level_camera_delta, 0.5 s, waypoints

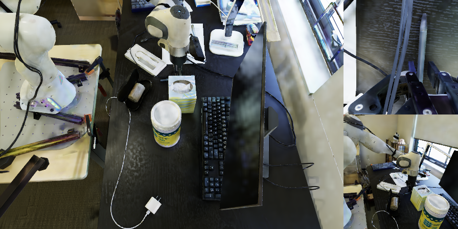R 31 865 645, 1 100 -8, 16 -8 -98, 24. Camera 880, 0 89 45, 100 0 0

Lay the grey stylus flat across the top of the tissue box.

R499499498499500500476
